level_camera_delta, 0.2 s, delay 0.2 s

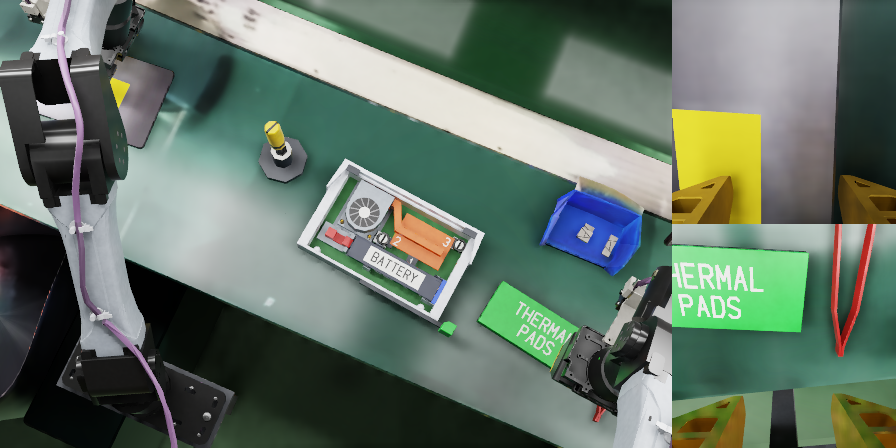R 293 961 49, 0 100 0, 87 0 -49, 40. L -322 1046 487, -30 95 -8, 33 18 92, 50. Camera 1064, 0 97 24, 100 0 0

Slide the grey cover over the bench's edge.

R500500500 L486494465497500499500
